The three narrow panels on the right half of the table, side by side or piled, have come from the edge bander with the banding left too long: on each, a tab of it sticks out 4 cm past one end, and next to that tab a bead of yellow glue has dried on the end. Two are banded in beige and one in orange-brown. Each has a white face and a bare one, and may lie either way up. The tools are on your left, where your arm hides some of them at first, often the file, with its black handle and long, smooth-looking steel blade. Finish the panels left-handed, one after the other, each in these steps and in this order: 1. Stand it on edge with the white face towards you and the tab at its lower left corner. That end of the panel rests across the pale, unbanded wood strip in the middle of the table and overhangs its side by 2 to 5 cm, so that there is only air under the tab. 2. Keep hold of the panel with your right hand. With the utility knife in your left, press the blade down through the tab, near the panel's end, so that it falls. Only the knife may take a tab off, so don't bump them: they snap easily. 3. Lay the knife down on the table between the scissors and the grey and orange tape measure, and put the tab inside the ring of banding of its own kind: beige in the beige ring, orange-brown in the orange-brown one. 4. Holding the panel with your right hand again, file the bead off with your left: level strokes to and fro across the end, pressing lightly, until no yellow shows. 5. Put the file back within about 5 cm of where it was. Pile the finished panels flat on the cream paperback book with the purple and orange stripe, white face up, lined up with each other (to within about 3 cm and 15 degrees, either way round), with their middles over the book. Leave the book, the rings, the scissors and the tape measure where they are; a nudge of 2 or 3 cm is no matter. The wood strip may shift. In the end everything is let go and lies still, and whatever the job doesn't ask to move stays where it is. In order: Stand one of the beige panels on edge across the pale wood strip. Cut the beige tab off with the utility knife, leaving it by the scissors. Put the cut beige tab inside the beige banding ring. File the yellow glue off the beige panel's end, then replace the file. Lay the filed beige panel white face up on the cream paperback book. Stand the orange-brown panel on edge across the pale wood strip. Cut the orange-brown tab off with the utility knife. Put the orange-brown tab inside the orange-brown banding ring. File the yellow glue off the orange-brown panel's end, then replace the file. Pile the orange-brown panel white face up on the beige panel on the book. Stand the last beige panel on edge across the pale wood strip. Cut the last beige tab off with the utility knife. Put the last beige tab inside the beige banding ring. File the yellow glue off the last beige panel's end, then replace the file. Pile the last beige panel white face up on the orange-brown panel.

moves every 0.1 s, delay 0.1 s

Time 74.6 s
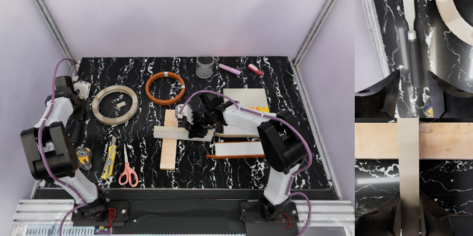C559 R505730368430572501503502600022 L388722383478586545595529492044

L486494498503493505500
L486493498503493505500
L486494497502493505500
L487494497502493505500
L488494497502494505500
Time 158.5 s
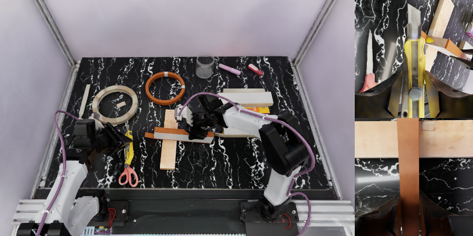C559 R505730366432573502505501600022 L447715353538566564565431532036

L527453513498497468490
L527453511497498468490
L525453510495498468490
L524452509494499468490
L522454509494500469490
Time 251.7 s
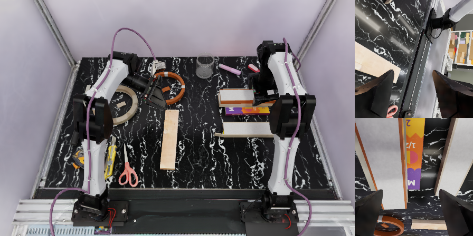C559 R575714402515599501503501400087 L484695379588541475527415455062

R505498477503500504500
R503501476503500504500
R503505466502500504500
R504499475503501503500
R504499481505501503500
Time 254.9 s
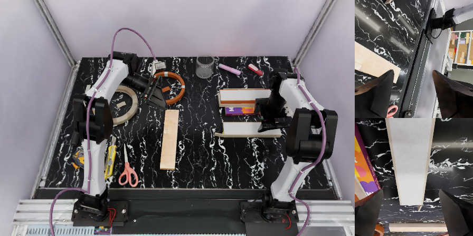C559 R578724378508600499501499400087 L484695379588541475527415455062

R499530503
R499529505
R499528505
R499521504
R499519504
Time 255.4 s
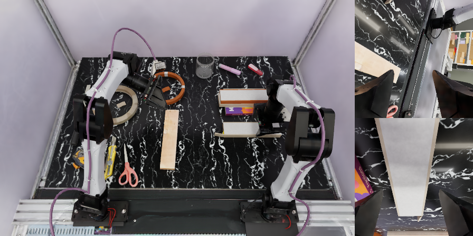C559 R578732378508600500501500400087 L484695379588541475527415455062

R499517503
R499518501
R499520499
R499518500
R499517500
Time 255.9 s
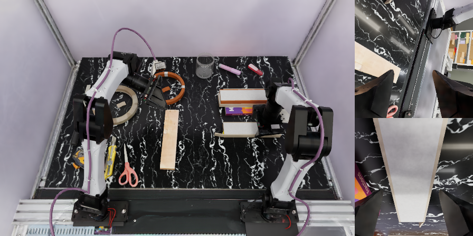C559 R578736378508600501501501400087 L484695379588541475527415455062

R499516500
R499514499
R499513499
R499511499497500500500
R499510498497501500500
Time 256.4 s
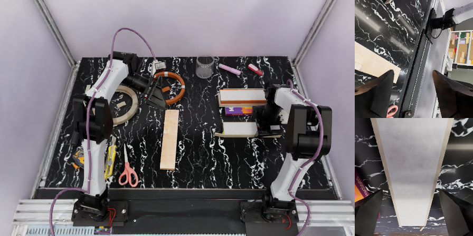C559 R578738379508600502501501400087 L484695379588541475527415455062

R499510498497500500500
R499509498497500500500
R499509498
R499505499
R499501500499500500460
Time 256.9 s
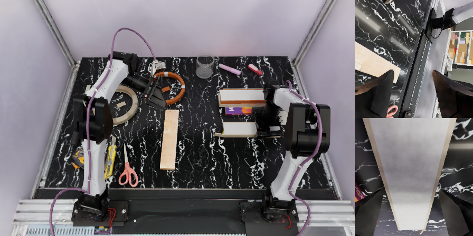C559 R578740378508600499501499400087 L484695379588541475527415455062

R499499500500500500460
R499499501500500500460
R500499501500500500460
R500499501500500500460
R500499501500501500460
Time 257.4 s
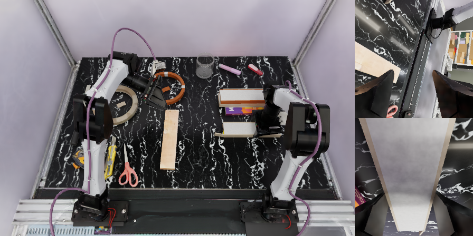C559 R578740378508600499501498400064 L484695379588541475527415455062

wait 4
R500488501
R500476501
R500462502
R499450502502499500490
R498443501
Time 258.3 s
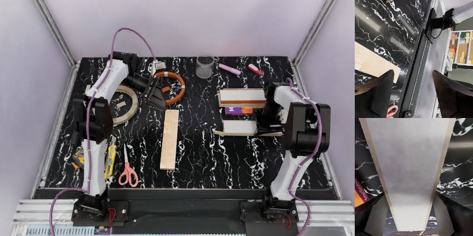C559 R578737379508600497500497400065 L484695379588541475527415455062

R489441501506497500490
R480441502508495500490
R475446502510493500490
R465455504512491501490 L502501500
R460463506514491501490 L505503499499501500500
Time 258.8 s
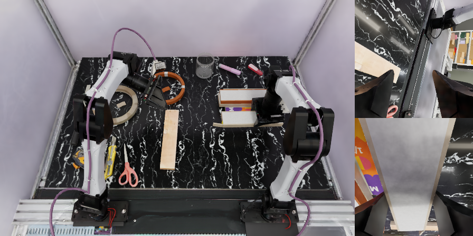C559 R573722381508600503504502400065 L484695379588541475527415455062

R457468508516491502490 L507504498
R454473508518490503490 L514507497
R453477509520490504490 L520510495
R454481509520490505490 L523511496
R452483508520490506490 L518503499503500499500
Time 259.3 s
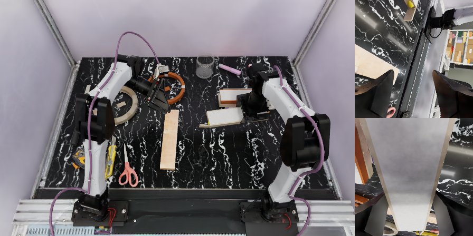C559 R557716382506599515518514403065 L487699376587541472528413459062

R450484509521490507490 L511495503506500498500
R450485508522491508490 L506490505507499498500
R451480507522491510490 L502490504506499498500
R455476508521492510490 L501490503505499498500
R460473509520493510490 L501491503505500498500
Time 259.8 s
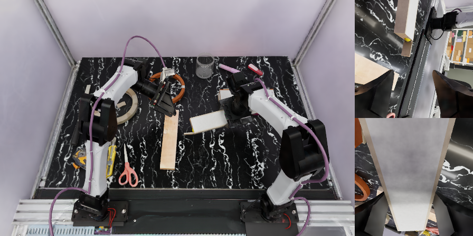C559 R540717379499596529529528409065 L491701376587542472528413459062

R465473509518494510490 L501492502504500498500
R471475508516495509490 L501492502504500498500
R475476507514496509490 L501492502504500498500
R478476507513496508490 L501493501503500499500
R480475506513496508490 L500495501
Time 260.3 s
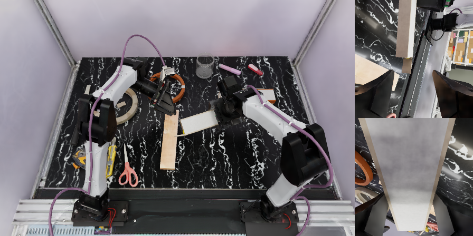C559 R531715379492592537534538414065 L491700376587542473527414457062

R482475506513497508490
R483475505512497508490
R483475505512497508490
R482475506512497508490
R485476506511497507490
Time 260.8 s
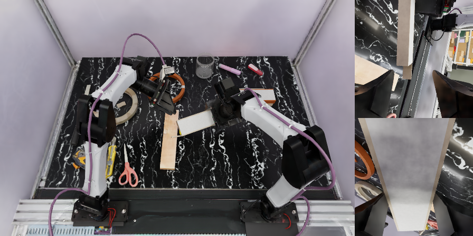C559 R527714378489591540535541416065 L491699376587542473527415456062

R487477507510498507490
R490478507510498506490
R491478508510498506490
R491477508510498506490
R491478507510498506490 L500502500
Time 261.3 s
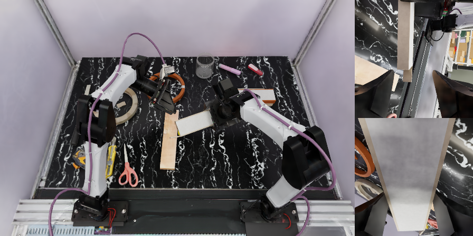C559 R526714378488590541535543417065 L491698376587542474527415455062

R491479507509498506490 L500503500
R493485506507498505490 L500503500
R495493505504499503490 L500503500
R498501503 L500502500
R500504500 L500502500
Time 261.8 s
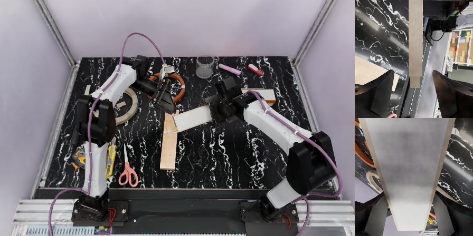C559 R523707380482585549533552421065 L491698376587542474527415455062

R501503500 L500502500
R501502500 L500502500
R500502500 L500502500
L500502500
hold
